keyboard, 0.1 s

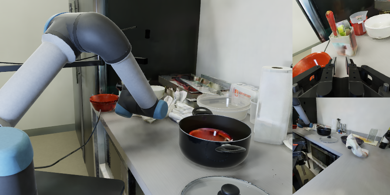R -98 348 1327, -18 42 89, 95 31 5, 21. Camera 455, 0 27 96, 100 0 0

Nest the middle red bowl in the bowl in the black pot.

-
